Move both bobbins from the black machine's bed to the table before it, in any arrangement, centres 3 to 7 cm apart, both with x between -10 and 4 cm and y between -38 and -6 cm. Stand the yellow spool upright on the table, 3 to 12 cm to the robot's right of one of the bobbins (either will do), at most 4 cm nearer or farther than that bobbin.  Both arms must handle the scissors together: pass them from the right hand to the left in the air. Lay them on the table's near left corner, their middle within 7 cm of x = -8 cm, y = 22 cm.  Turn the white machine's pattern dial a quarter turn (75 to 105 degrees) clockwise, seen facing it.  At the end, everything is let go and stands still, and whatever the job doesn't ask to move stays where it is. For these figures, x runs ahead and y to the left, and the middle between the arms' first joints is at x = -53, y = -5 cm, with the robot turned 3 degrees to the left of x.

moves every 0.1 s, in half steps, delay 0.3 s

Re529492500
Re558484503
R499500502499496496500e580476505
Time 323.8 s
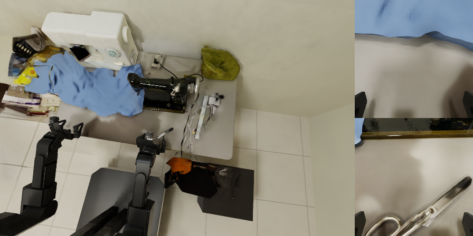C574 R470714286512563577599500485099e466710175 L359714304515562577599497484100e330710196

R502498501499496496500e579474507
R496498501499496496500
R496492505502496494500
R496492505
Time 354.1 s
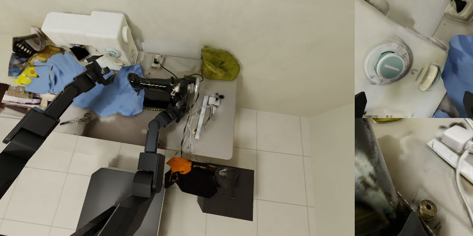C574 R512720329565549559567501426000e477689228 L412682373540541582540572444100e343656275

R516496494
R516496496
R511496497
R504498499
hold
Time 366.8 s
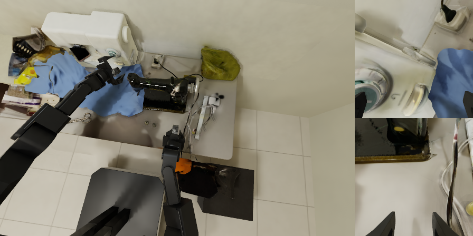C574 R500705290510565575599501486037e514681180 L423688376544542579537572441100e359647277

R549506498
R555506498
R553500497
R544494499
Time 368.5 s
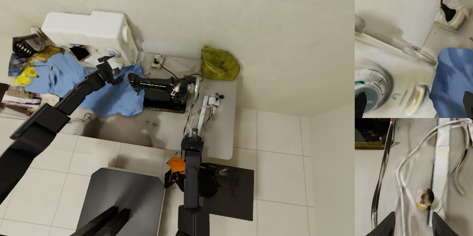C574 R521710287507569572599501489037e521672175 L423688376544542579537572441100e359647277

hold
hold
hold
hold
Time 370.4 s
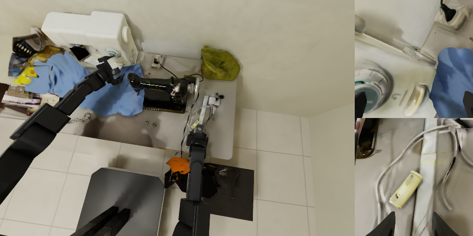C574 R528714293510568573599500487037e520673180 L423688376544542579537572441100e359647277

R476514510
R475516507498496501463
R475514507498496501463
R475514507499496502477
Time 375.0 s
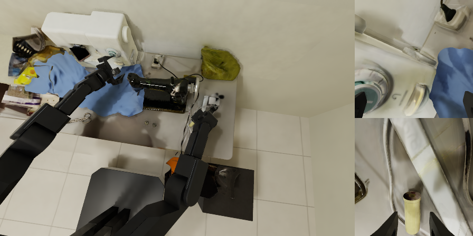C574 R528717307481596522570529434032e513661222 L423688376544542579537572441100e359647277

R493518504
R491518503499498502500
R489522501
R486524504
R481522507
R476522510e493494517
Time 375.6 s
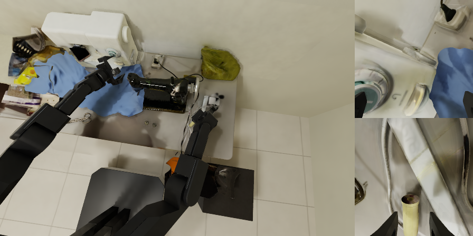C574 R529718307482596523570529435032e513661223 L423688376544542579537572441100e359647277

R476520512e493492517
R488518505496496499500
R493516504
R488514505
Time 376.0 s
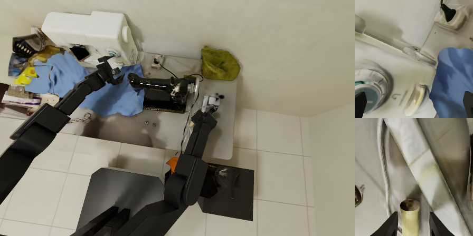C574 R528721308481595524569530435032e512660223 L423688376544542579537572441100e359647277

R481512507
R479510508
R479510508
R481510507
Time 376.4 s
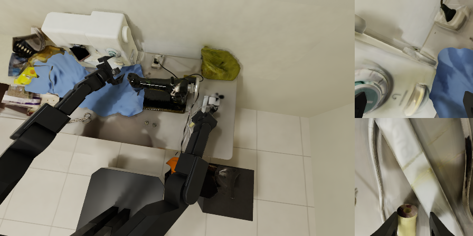C574 R529722307482596523570529434032e512659224 L423688376544542579537572441100e359647277

R481508507
R484510506
R489508501
R494508498
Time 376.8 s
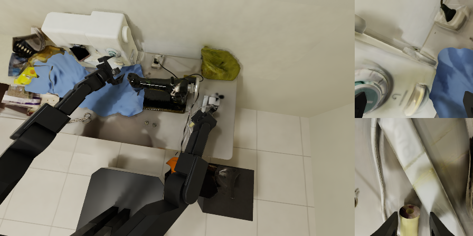C574 R528722308481595523570529435032e512659225 L423688376544542579537572441100e359647277

R496504499
hold
hold
R500498500
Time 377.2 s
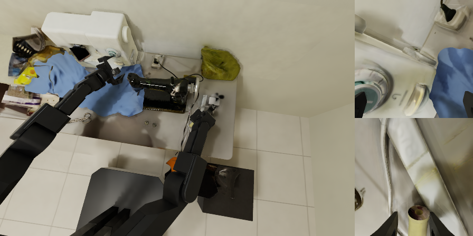C574 R526722309480595523570530435032e511660226 L423688376544542579537572441100e359647277

R500496500
R501494498
R501492498
R502488501
R504486499
R502488501
R502488501
R501490498502498501496e510488495
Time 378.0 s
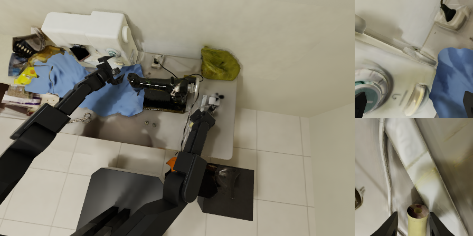C574 R526722309480595522569530435032e511660226 L423688376544542579537572441100e359647277

R501494496e512486495
R512492493499498498494
R521486492
R521488492
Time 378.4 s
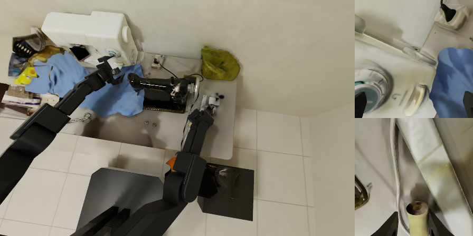C574 R523723309478595522570531436030e511659226 L423688376544542579537572441100e359647277

R521488494
R523490492
R521492494
R521492494
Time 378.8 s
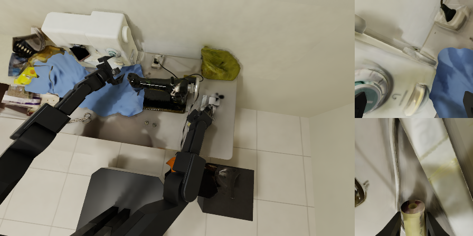C574 R522723309478595521571530436025e511659226 L423688376544542579537572441100e359647277

R521494494
R521496494
R521498492
R521498492e512484495
R521498492e511484497
R522502488
R521500492
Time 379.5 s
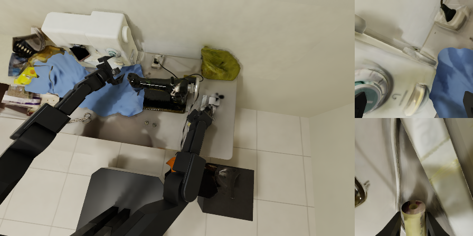C574 R522723309477595522570532436025e511659226 L423688376544542579537572441100e359647277

R521498492
R524498490
R522498490
R522498488
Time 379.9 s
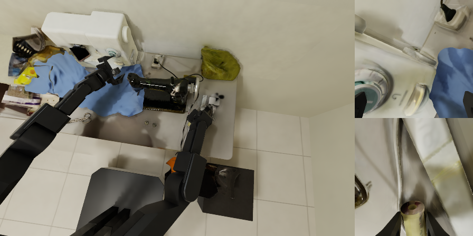C574 R522723309477595522571532437025e512657227 L423688376544542579537572441100e359647277

R519498491
R519496493
R517496492
R510498495
hold
R494498505
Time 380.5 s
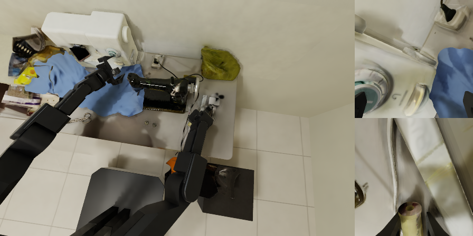C574 R524723309478595522570531436025e512657226 L423688376544542579537572441100e359647277

R492498506
R493500504
R493500504
R493498504
R495498503
hold
R497498503
R497498503
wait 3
R498502501
R498502501499500502495
R498502501499500502495
R498502499500500500494
R496504499
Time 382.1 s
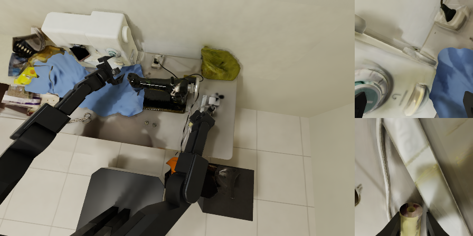C574 R525723308479595522570530435024e513657226 L423688376544542579537572441100e359647277

R498502501499500502494
R499500502499500502494
R498504499500500500495
R498506499500500500505
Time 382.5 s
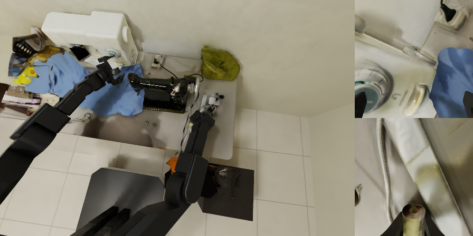C574 R525723308479595522570531436019e513657226 L423688376544542579537572441100e359647277

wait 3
R501496498
R501490496
R506482495
R513474491
R524458482
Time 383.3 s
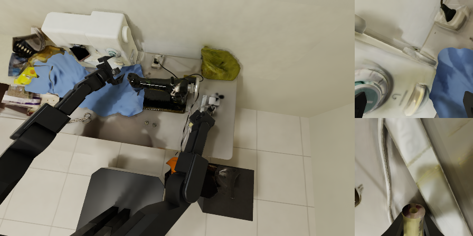C574 R525723308478595522570531435018e513657226 L423688376544542579537572441100e359647277

R539444474
R545438468516500488500
R537440467528496481500
R520444462533490479500e555496398
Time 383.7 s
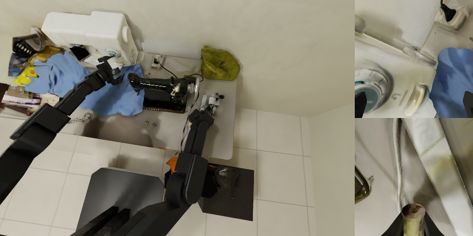C574 R524719308477595520571531436018e514657224 L423688376544542579537572441100e359647277

R512440468533490479500e547490405
R506436466532488476500
R498444466533488479500
R486448464533488479500
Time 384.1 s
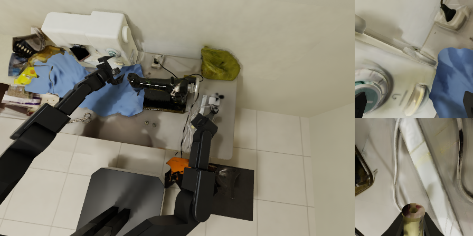C574 R528711303486592537575534443018e522657210 L423688376544542579537572441100e359647277

R477448464532490478500
R468448466532490478500
R464450466532488478500
R464454466532488478500
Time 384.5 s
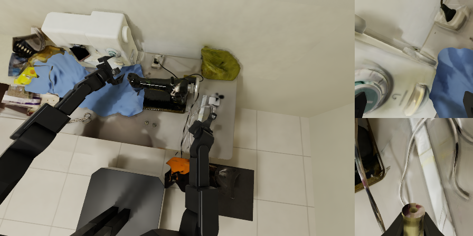C574 R526703298497583556583534455018e527657195 L423688376544542579537572441100e359647277

R465454469532490476500
R462460474532490476500
R456468479532488478500
R453478484530488478500
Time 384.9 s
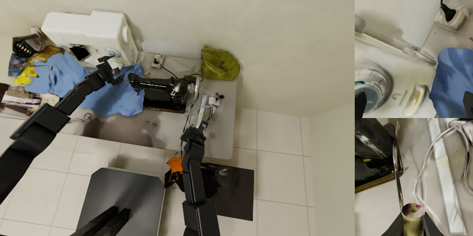C574 R519697294503568574589532467018e528658183 L423688376544542579537572441100e359647277

R451486490530490478500e487528475
R442492497529488479500e480538484
R431506500529488486500
R433510501530488484500
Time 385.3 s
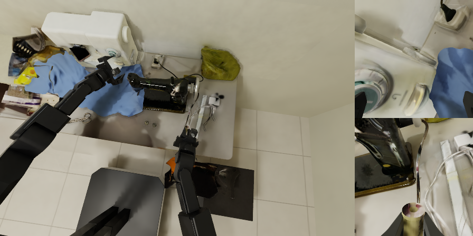C574 R512693291509548587595522478018e527661177 L423688376544542579537572441100e359647277

R435520502528488481500
R430542504524490482500
R438558506522492483500
R462554503511494491500
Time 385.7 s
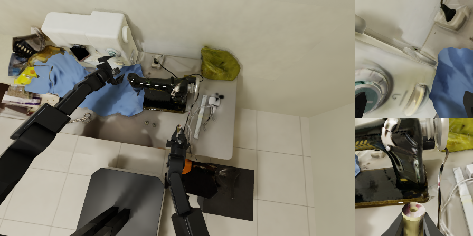C574 R501691293508523597599512489018e522670175 L423688376544542579537572441100e359647277

R477552501504496493500
R482540503510498488500
R475544505509498492500
R474540505506496495500
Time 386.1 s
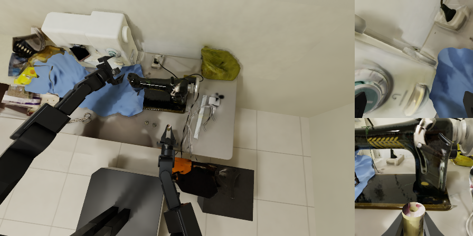C574 R490698295504507600600504495018e516679178 L423688376544542579537572441100e359647277

R489524503502498494500
R502520501
R501518498
R498520499
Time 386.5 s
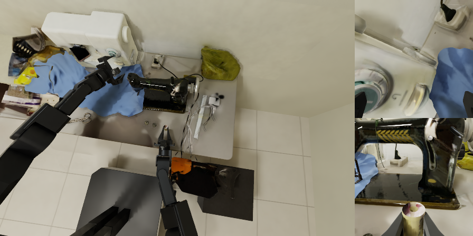C574 R486705295503500600600500497018e512683179 L423688376544542579537572441100e359647277

R496520499
R496520499
R498518499
R498516499501498498500
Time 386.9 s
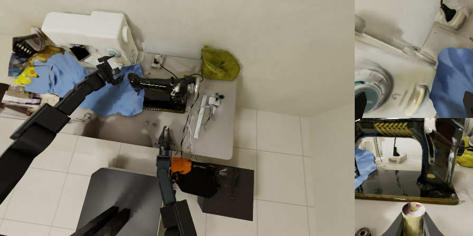C574 R486708295504500600600499496018e511684180 L423688376544542579537572441100e359647277

R498510499
R498506499
hold
hold
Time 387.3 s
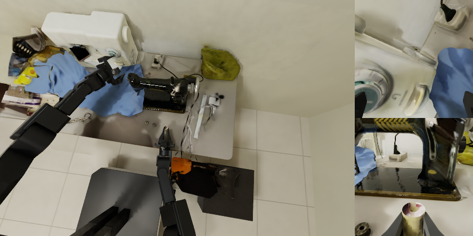C574 R486711295504500600600499496018e510685180 L423688376544542579537572441100e359647277

hold
hold
hold
R502496501
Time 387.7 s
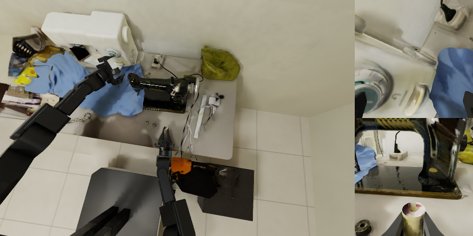C574 R486711295503500600600499497018e510685180 L423688376544542579537572441100e359647277

R502496501
R502496501
hold
R502502501
R502508501
R502514499
R504518499
R502516501
R500514500
R498510499
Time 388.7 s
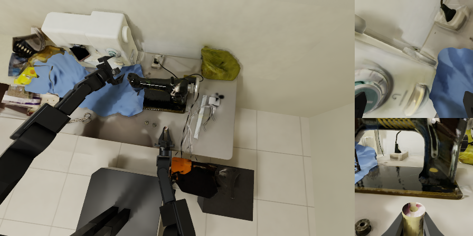C574 R486712295503500600600498497018e510685180 L423688376544542579537572441100e359647277

R496508501
R496508501500500500514
R496508501
R496506501
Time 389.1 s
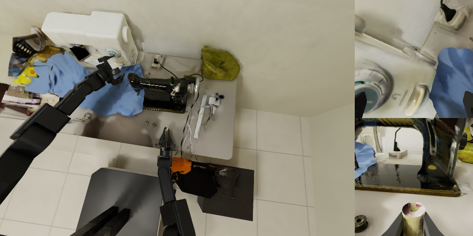C574 R487713295503500600600498497018e510685180 L423688376544542579537572441100e359647277

R496506501499500502493
R496504501499500502492
R498504499499500502495
hold
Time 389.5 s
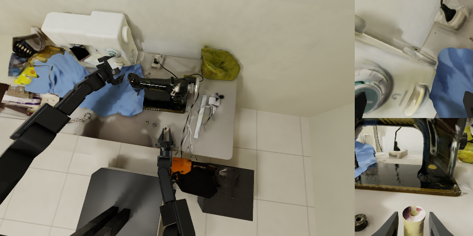C574 R486714295503500600600497497030e510685180 L423688376544542579537572441100e359647277

hold
hold
R500500500500500500510 L499498502
R500500500500500500510 L499496502
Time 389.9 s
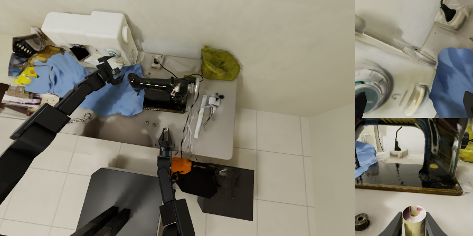C574 R486714295503500600600498497023e510686180 L423688376544542579537572441100e359647277

R500500500500500500518 L494498505
R501500498500500500513 L496494505
R501494477498500499508 L494494507
R499486456 L493490508501498502500
R498470445489498501500 L491490508
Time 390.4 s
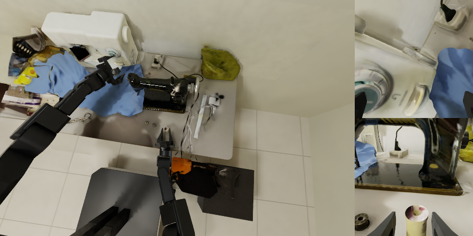C574 R486714295503500600600498497039e510686180 L423688376544542579537572441100e359647277

R506462443479500500500 L491490508
R514436454477500499500 L494490507
R505430462477498501500 L496490507
R500444473487496500500 L494492507
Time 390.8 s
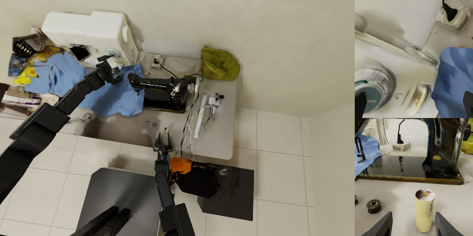C574 R484715288503508600600499497043e511684176 L422688377544542580537572442100e359646277

R501452477491498502500 L492494506501498502500
R507468477485500502500 L494494505
R507462477486500498500 L499494504
R510462482490500497500 L497494503
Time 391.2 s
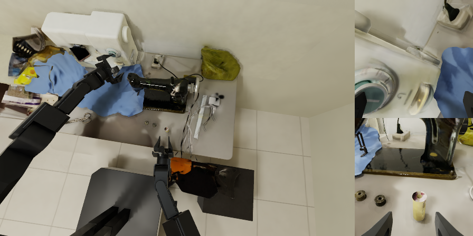C574 R484707283502524597600500498043e518676171 L422687377543542580537572442100e359646278

R504466487496498501500 L497494503
R507476492 L496492505
R512482495 L494492507
R510488495 L494490507504500501500
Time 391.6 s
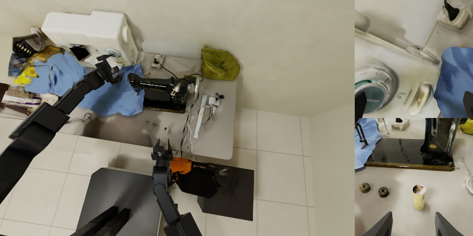C574 R484704279502534594600501498043e521672171 L422687377543542580537572442100e359645278

R510488495 L493496504
R510488495 L493496504
R510488495 L490496505
R509492497 L488494507
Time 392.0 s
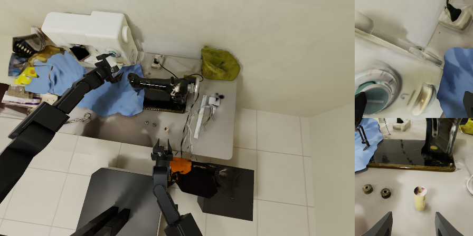C574 R484702279502534594600501498043e521671170 L422686378543542580537573442100e359645278

R504496499 L488492507
L487492509
L485490510503498503500
L485488510
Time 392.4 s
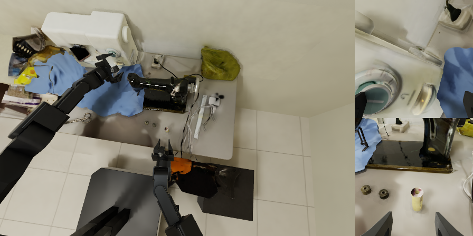C574 R485701278502534594600500498043e522670170 L422686378543542580536573442100e359645278

L486486511
L485486510
L485486510
L485486510e494486505
L484486512e494486505
L484488512505498506500
L489488509
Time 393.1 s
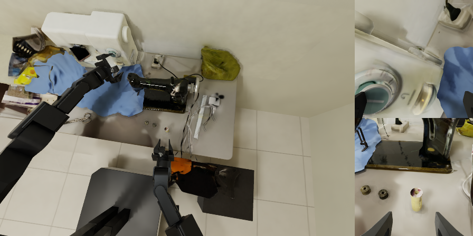C574 R485701278502534594600500498043e522670170 L421686378543542580536573442100e359645278

L491486510
L491486510
L491486508
L491486510
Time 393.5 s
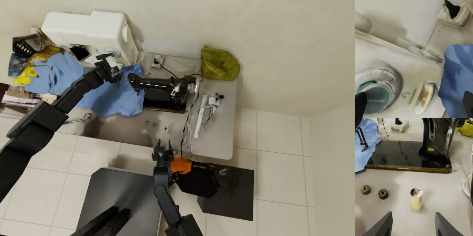C574 R485701278502534594600500498043e522670170 L421686378543542580533575443100e359644278

L489488509
L491488510
L491488508
L491488510
L491488508
L491488508
L491488508
L489488509
L491488508
L493490508
L496490507
L498490508
L498490508
L498490508
L496490507
L496492507
